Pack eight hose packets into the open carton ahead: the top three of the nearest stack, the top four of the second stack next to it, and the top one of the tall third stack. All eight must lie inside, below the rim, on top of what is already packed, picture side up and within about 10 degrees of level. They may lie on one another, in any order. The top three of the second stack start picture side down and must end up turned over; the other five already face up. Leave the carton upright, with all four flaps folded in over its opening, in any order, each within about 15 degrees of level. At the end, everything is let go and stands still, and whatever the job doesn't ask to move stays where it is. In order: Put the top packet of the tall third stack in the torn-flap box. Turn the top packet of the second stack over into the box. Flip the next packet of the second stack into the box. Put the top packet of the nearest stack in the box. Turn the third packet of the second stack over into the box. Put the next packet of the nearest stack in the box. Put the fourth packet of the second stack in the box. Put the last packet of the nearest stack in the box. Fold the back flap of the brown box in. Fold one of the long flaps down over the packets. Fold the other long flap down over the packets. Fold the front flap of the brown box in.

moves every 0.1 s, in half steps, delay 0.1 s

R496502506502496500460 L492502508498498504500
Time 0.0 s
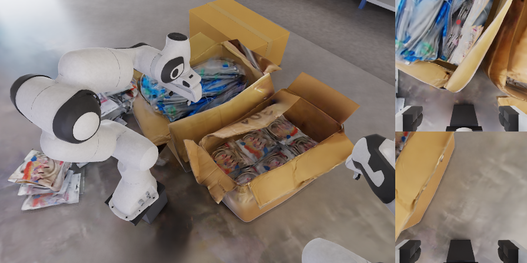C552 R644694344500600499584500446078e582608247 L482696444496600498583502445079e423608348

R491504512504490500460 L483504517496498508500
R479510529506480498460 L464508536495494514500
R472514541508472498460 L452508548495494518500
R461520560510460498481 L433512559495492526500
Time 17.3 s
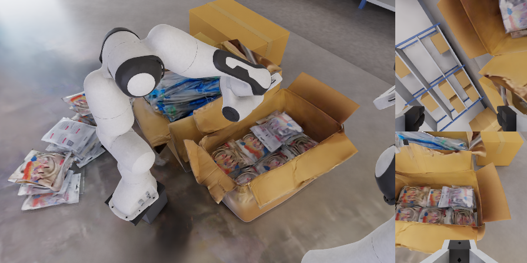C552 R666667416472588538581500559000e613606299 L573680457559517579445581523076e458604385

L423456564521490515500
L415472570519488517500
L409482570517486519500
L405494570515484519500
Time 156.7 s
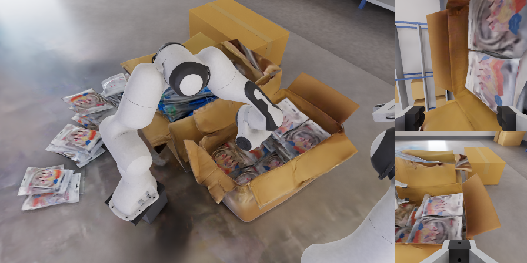C552 R682692429459568561583500556000e624617317 L592727449560532573476595479075e487623404

R544562538523502515500 L458364510467456487500
R544562538523504513500 L451402516463446486500
R542560538523502513500 L451424514463444484500
R544562538523502513500 L449454514465442482460
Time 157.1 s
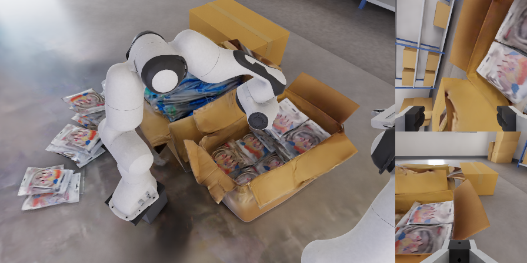C552 R691705436454553572584500554000e634629325 L585700452539544581498588452075e472610395

R546564538523502515500 L449460516467442481460
R544562540523504515500 L451466516471442479460
R542560540523504513500 L453468516473442477460
R528554551523502511500 L453474518475440475481
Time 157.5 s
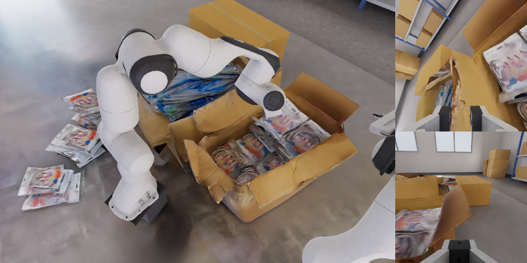C552 R700719443451536580586501552000e645645331 L575692456513559580536572441010e467607391

R515550559521500511500 L453476518473440475500
R491536568516498509500 L455480520475442475500
R477526569512498507500 L455484522475442475500
R467508562506498506500 L453490526477442473500
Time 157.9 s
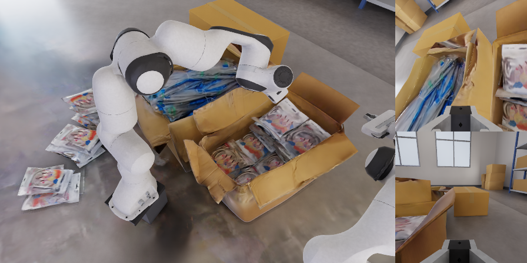C552 R700729455449521583585500552000e651664335 L565687461493572569572551454000e464606390

R467504556504498502500 L453494528477440473500
R474500539 L453498532477442473500
R485502525 L455504532475442473500
R496500508 L458510538475442473500
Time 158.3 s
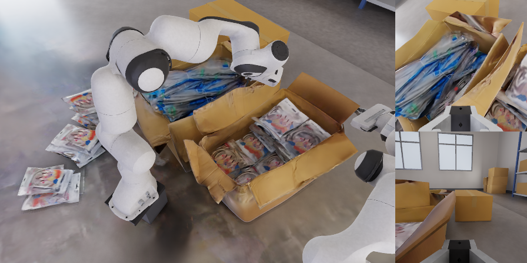C552 R693730464447518583584500554000e649672339 L556685468483585550595528485000e462606391

L456514540475442473500
L460522544475442473500
L458526544473442471500
L460536548471444471500
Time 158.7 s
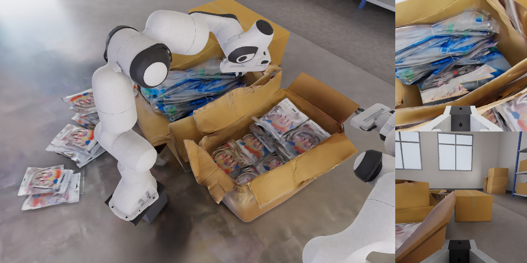C552 R693730465447518583584500554000e649672339 L546688478485595527596508525000e461606396

L460544548471444473500
L474574535473456477500
L485598521477468481500
L498598502485484489500
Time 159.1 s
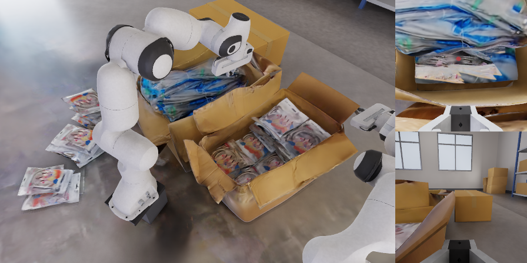C552 R693730465448518583585500553000e649672339 L539700487497600504582500558000e462609403

L502578496492494492500
L506542492
L502528492
L500512496
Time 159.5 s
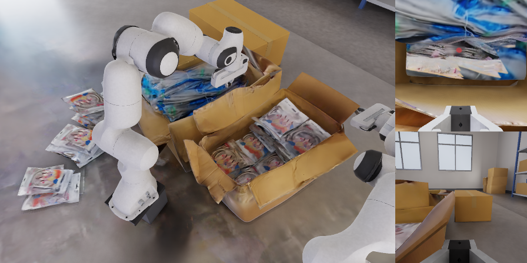C552 R693730465448518583585500553000e649672339 L539715487502600498579500562000e464612409

L500504498
hold
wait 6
R496494496 L508498490498500500500
R490488492 L513498481
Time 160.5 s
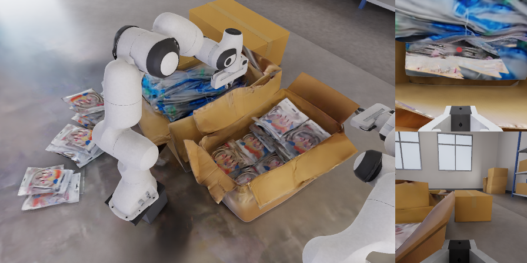C552 R693729465448518583585500553000e649671339 L539716487502600498579500562000e465612409

R473472479496500498500 L530494463498500498500
R459460470492500494500 L540494450498500498500
R436452457481502489500 L549494436496500498500
R422452450475504485500 L553494433
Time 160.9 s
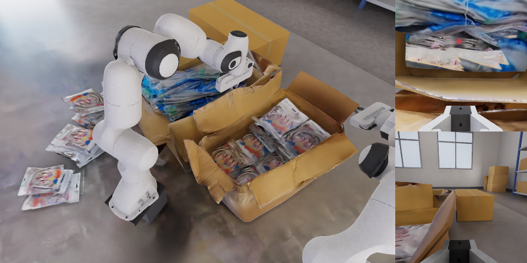C552 R688724461448523583585500553000e645658337 L546715478503600496579500561000e466612407

R409468442469508481500 L553494433498498498500
R405482440467510479500 L553496433
R407514440465512482500 L551508434
R411530442465512484500 L553516435
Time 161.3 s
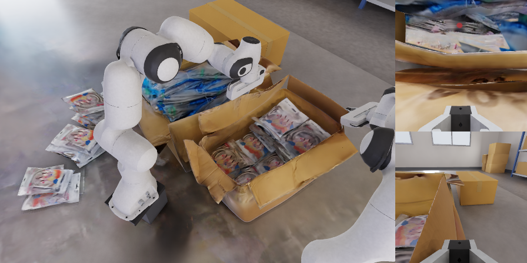C552 R670718451458546578588500548000e631634332 L557714464504600494579501562000e468611404

R425558447469510485500 L551532440
R436568451473510487500 L549542444
R458570464482508493500 L544552450
R475562475490506494500 L542558454
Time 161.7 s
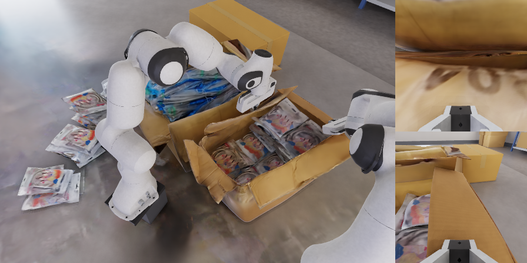C552 R655730441469565569591500541000e621627330 L567720451504600494579501562000e473614404

R491542488 L536566462
R498530492 L531570469
R499504488 L521568481
R501492482502498502500 L515564487
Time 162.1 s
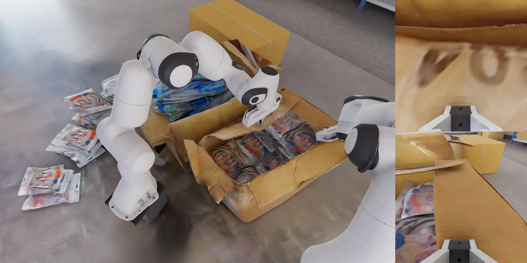C552 R653738439471568567592500539000e621628331 L574734442503600494579501562000e480619407

R502480458508494504500 L510544494
R503470440514492505500 L508530498e520514497
R508462412520492509500 L502500502e506498490
R507460398523490511500 L498484504
